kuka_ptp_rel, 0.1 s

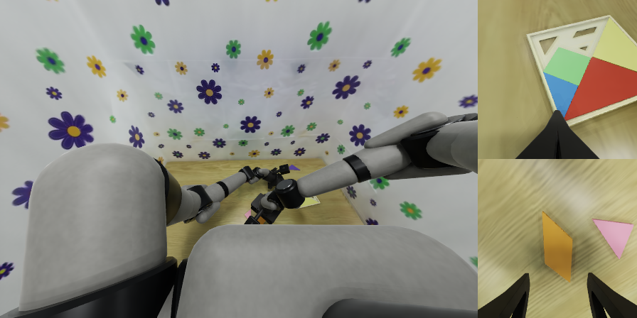R joints -67 32 -110 -116 -15 37 -44, 283 -43 47, -1 0 -100, 68 74 -1, 50. L joints -19 3 -47 -63 -6 -1 -51, 460 -183 17, -10 -85 -52, -99 12 0, 0. Torso joints 640. Base. Camera 64 60 624, 69 0 -72, 0 -100 0

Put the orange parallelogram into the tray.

R: PTP_REL {A1 0.60, A2 -0.22, A3 0.00, A4 0.66, A5 0.00, A6 0.05, A7 0.28}
R: GRIP(50.9)
